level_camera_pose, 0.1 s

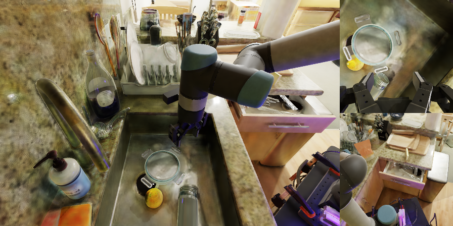R 67 438 351, 0 100 0, 82 0 57, 68. Camera 502, 2 68 74, 100 -2 0
R517609338500600500582500557068

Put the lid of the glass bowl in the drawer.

R514622327500600500569500572070
